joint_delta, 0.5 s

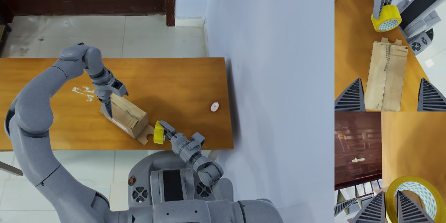R joints -108 0 -9 -130 95 -24 -25, 439 30 126, 78 54 -31, -35 -3 -93, 24. L joints -57 34 152 -81 -43 -17 -65, 518 218 219, -10 -14 -98, -83 56 0, 119. Camera -18 31 1287, 41 -3 -91, -8 -100 -1

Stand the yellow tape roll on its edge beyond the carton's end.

R501493498503549510473476 L500500500500500500500501
